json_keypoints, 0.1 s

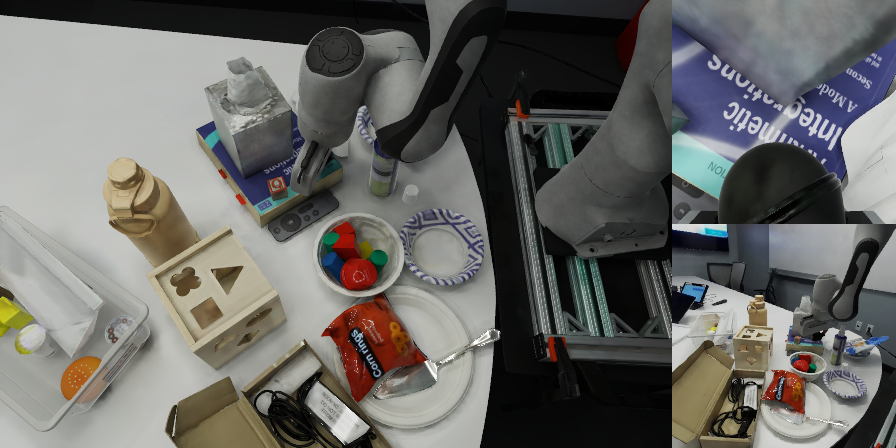R 457 -65 95, 9 -16 -98, -33 -94 12, 52. Camera 410 420 777, 2 -45 -89, -100 -5 1
{"arm": {"points": [446.2, -45.6, 212.6, 469.1, -31.0, 90.3, 445.3, -98.7, 99.1]}}

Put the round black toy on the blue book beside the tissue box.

{"arm": {"points": [451.1, -42.7, 211.1, 473.2, -32.9, 89.0, 452.4, -95.0, 98.2]}}
